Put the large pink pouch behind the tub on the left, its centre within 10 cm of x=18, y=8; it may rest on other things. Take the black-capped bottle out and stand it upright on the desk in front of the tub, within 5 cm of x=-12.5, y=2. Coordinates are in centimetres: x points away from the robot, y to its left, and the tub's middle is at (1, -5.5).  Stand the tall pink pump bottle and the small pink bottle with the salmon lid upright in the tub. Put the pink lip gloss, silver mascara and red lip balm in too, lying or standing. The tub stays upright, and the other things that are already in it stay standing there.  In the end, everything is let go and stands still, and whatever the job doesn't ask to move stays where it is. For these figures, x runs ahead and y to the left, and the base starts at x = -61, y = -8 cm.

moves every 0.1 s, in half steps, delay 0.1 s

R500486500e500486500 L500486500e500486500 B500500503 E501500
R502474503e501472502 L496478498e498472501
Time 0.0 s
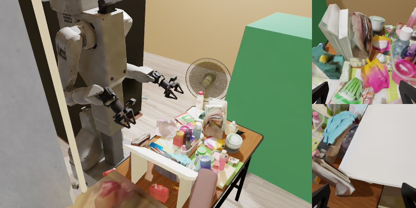C535 R469720516565562456476462411089e362730609 L542738618578538449446499416089e406724700 E500558

R502464503e502460503 L496466498e498460501
R502458503e501456502 L498460497e500456500
R502456503e501454502 L498458497e500454500
R502456503e501454502 L499456498e500454500
R501456502e501454502 L498456501e500454500
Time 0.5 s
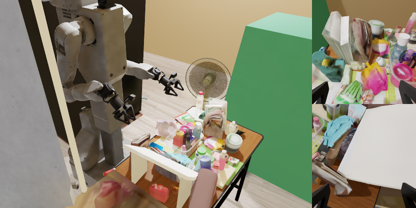C535 R469712516565562456476462411089e362723609 L542730618578538449446499416089e406717700 E500558

R501458502e501456502 L499456498e500454500
R501456502e500456500 L499458498e500454500
R501456502e500454500 L499456498e500454500
R501456502e501454502 L499456498e500454500
R502456503e501454502 L499456498e500454500
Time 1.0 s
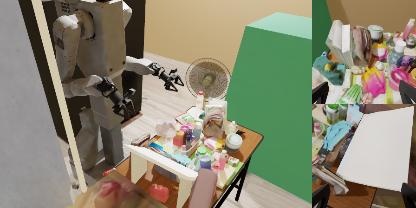C535 R469704516565562456476462411089e362714609 L542722618578538449446499416089e406708700 E500558

R502456503e503458501 L500458500e500456500
R501472502e502472499 L498472501e498470501
R503484501e502484499 L498486501e498484501
R501494502e500494500 L500496500e500494500
Re501496502 Le500498500
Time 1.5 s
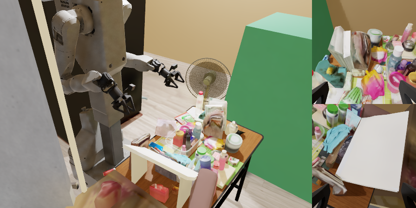C535 R469698516565562456476462411089e363708608 L542716618578538449446499416089e406702701 E500558

Re501498502 Le500498500
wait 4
R518510505504494502500 L490506500504504495500
R536520509507488507500 L478514500508506490500
R556528510511482509500 L467528501513510484500
R562528506510478510500e551512450 L459536504516512484500
R557524502508480509500e558510467 L463534506514512485500
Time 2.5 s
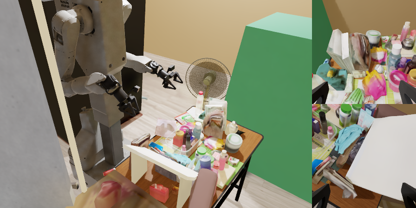C535 R476703519565568467487467406089e366710602 L538718617578533447442508419089e404700706 E500558

R561524507510482508500 L466530507513510484493
R566528515513478508500 L463532506516512481493
R563528510511480509500e559504462 L461532503516512484500
R559526501510480510500e565502464 L460534506515512483500
R565526506511480509500 L462532505514512481500
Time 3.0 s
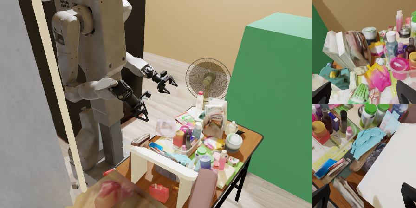C535 R490712522563576487507477403089e377712591 L529726618578528444437527427082e403696716 E500558

R565524513513480508500 L463532503515512483500
R561522507511480509500 L462534505516512484494
R562524506510476510500e562492457 L461532503516512481494
R557522502506480508500e560490463 L463530503513512484500
R562520506502478506492 L460532506515512483500e513482537
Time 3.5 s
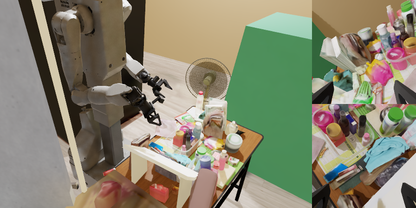C535 R505720525557582507527489404089e391711581 L521733618576522439437546438076e403692724 E500558

R567524517502470506492 L459534504517514479500e516482537
R553520510500474507500 L462530502513514484500
R553516500497476507494 L466532507513512484494
R558518503497472507494 L462532505515512480494
R553514507499476506500e538478442 L463526499513512484500
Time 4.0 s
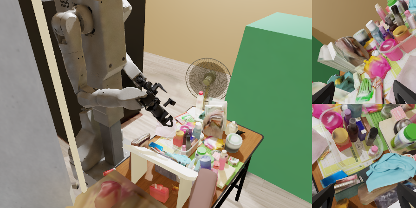C535 R519726529549585520549492413077e403709572 L512741619573517434440563450072e406689730 E500558

R554512504498476508493e542474437 L469532504514512485500e520492522
R557518502497472509493 L468534503517514479500e527492525
R549514493497480507500 L473528499515512483500
R553508500499478506494 L478532503513510484494
R561514511499470506494e565460453 L478528500514512478494
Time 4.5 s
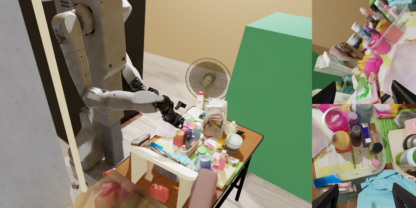C535 R531732531537588528567495426066e415703560 L503750620569516429447577466069e409688735 E500558

R551516511500476507500e552462456 L479522495512512482500
R550514499497476507494 L482532503515512483500e534500513
R554524497497472507494 L481536501516516477500e540502512
R539522500499482506500 L489526498513514484500
R525520505 L496536501513508484500
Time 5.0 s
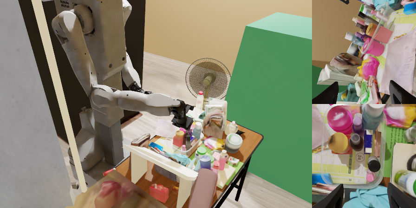C535 R543739533523591535583501444055e428695553 L497758619562513423458589481064e414689736 E500558

R517536507e509490496 L489544498515510475500
R506534505e503492491 L488564494518514470500
R496516501 L495570496517512471500
R500496493 L506548498511508480500
R502492492 L514536495509506484500
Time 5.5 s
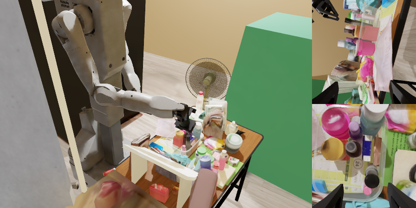C535 R546746537523590536584501445055e431693553 L494771619557511419477597497064e420693733 E500558

R502492496 L513530494506504484500
R502494499 L509534492507506485500
R502494499 L511528495506504488500
R502496499 L508518494503504491500
Re497494485 L508514494503502493500
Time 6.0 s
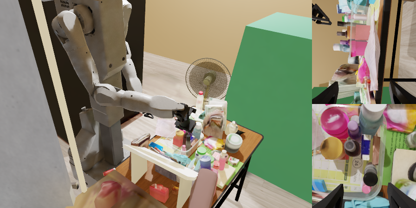C535 R546745536523590536584500445055e431693552 L496779619555509417488599503064e425696728 E500558

Re494494485 L505512494504502495500
R498498494 L504510492503502493500
L505510494503502493500
L507512495503502493500
L505506494
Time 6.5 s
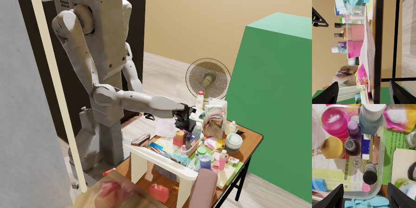C535 R546745536523590536584501445055e431692550 L498783619554509416493600506064e427698726 E500558

L502502496
L499496496
L499496496
L499496496
L499496496
L499496496
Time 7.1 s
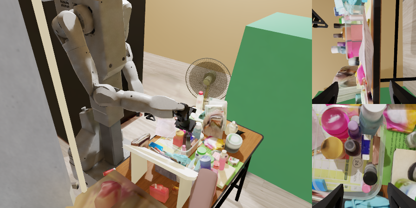C535 R546745536523590536584501445055e431692550 L498784618554509416495600507064e428699724 E500558

L499496498
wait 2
L513502491500500500495
L527504483500502500495
L543506468
L552504462
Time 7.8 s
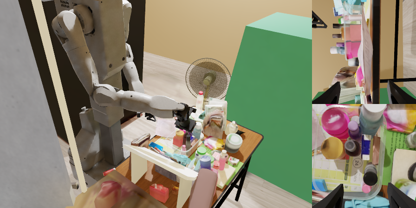C535 R546745536523590536584501445055e431692550 L501785616554509416495600507060e430700722 E500558

L539500468
L524498471
L516502474
L511508478
L510504479
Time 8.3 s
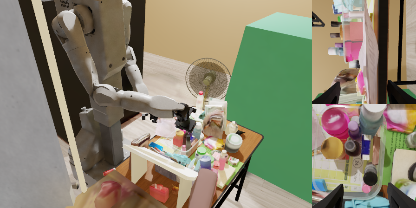C535 R546745536523590536584501445055e431692550 L509786609554508416496600506060e435704716 E500558

L509502482
L513498484
L511498485
L507500485
L507500485
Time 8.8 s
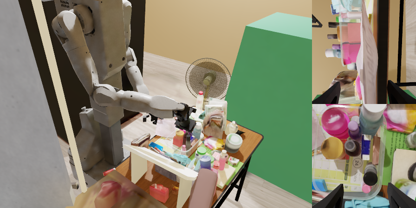C535 R546745536523590536584501445055e431692550 L511786605554508416496600506060e436705713 E500558

L505500489
L503500493501500502460
L499500498501500502460e491500494
L497500499500500500460
L498500501500500500475
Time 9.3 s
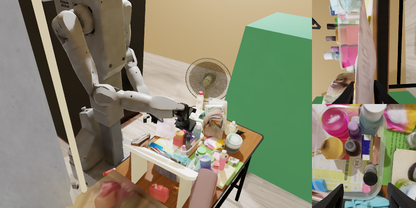C535 R546745536523590536584501445055e431692550 L512786603553508416496600507021e437706711 E500558

L501498502500500500484
L502498503500500500484
L501498502500500500484
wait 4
L495476506499496506490
L491454511498492511490
L485430520491490518490
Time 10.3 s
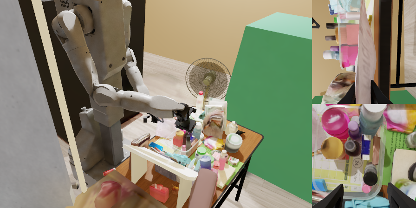C535 R546745536523590536584501445055e431692550 L512784603554509417493600507017e435705712 E500558

L485426527488490525490
L493436529483490529490
L498448526479492529490
L500456522478494532490
L506456523478494532490
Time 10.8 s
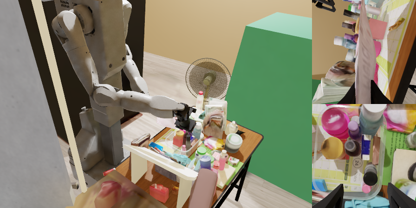C535 R546745536523590536584501445055e431692550 L511770609559512420469595492017e425699723 E500558

L512450521476492529490
L510454522477492530490
L506456523477494530490
L505456521477494530490
L510458518477494530490
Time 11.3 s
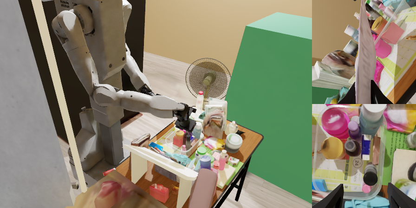C535 R546745536523590536584501445055e431692550 L515759614561512422446579470017e421696727 E500558

L513458515477492530490
L515460511477492530490
L516462509477494530490
L518466502477494530490
L522468500477492530490
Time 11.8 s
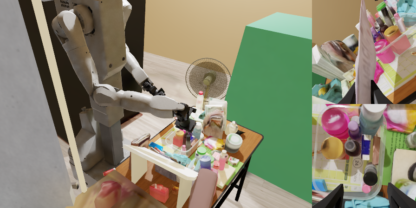C535 R546745536523590536584501445055e431692550 L520750618562514423430553453017e418694730 E500558

L529470492480492531490
L537468487481492532490
L551472475489492530490
L564474463495492525490
L569474455498494521490
